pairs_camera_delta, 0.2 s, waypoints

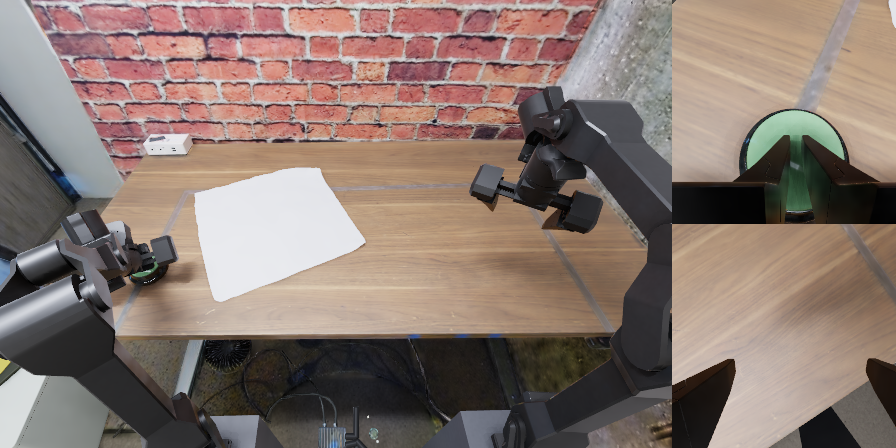R 342 -16 592, 22 42 88, 84 38 -39, 86. L -461 84 744, -26 4 96, 92 -29 26, 7. Camera 642, -1 -69 -73

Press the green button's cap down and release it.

R: position x=+0 y=+0 z=+0 | L: position x=+1 y=-1 z=-3 rotation rx=-1.2 ry=+0.6 rz=-0.6 grip=+1
